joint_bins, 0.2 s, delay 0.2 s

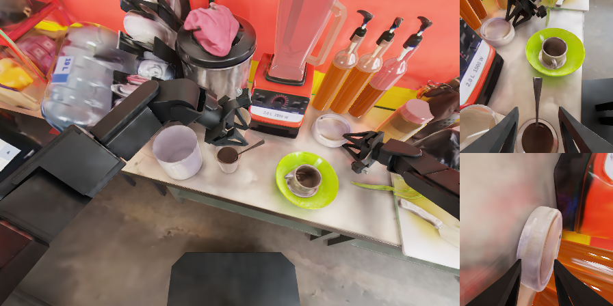R joints -24 46 51 -52 43 -14 -32, 593 -366 32, 69 56 -46, 36 28 89, 37. L joints 37 -21 -45 82 48 -55 -53, 511 -12 180, -4 -75 -66, -100 6 -2, 45. Torso joints 13. Base. Camera 218 25 594, 50 -1 -86, 0 -100 1

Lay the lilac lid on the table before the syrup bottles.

131 132 126 124 128 127 128 96 128 130 126 118 118 119 137 113 128 128 128 128
